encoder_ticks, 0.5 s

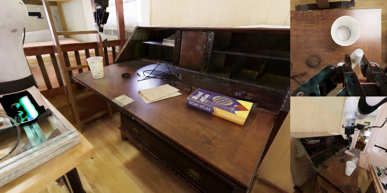R joints 27 -10 -14 -127 2 107 19, 429 112 237, -21 3 -98, 10 99 1, 16. Camera -31 -639 268, 65 60 -46, 68 -74 -1
2355,1934,1888,601,2072,3266,2267,16

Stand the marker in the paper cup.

2360,1925,1893,575,2098,3179,2265,0
